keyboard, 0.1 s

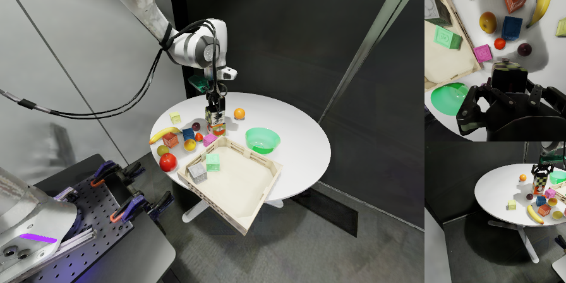R 6 337 607, -1 100 0, -44 -1 90, 88. Camera 468, -1 65 76, 100 2 0

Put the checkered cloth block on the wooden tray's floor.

> x1
